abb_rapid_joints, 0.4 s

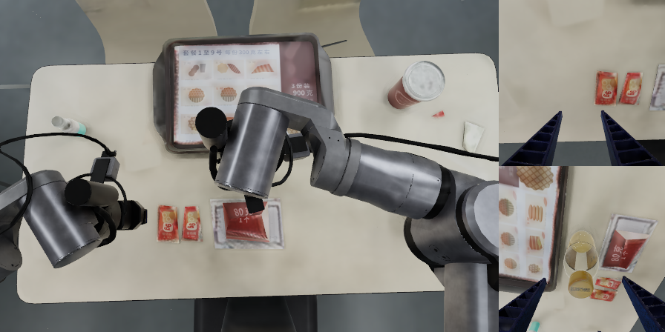R joints -83 -28 65 -86 -77 89 60, 359 13 177, 0 0 -100, -97 -26 0, 103. L joints -31 69 -38 -123 66 88 34, 261 263 114, -1 -1 -100, 3 -100 1, 54. Camera 299 2 860, 10 0 -100, 0 -100 0
T_ROB_R: MoveAbsJ [-83.1,-28.0,64.9,-86.1,-77.4,88.6,59.7], vmax, fine, tool0;
T_ROB_R: g_MoveTo 102.6;
T_ROB_L: MoveAbsJ [-30.7,69.0,-38.5,-123.0,66.2,87.6,33.6], vmax, fine, tool0;
T_ROB_L: g_MoveTo 53.6;

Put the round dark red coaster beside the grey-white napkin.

T_ROB_R: MoveAbsJ [-76.0,-39.8,64.4,-93.5,-76.1,85.4,58.5], vmax, fine, tool0;
T_ROB_R: g_MoveTo 103.3;
T_ROB_L: g_MoveTo 52.8;
